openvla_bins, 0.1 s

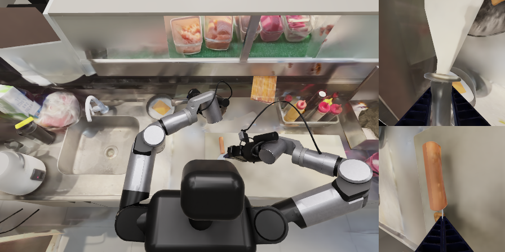R 180 153 1040, -54 15 83, 82 33 47, 3. L -5 -133 1088, -28 -20 94, 8 97 24, 30. Camera 1084, -2 -45 -89

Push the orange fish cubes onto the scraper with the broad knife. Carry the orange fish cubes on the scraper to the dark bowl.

128 128 128 128 128 128 0 127 131 128 128 131 123 0
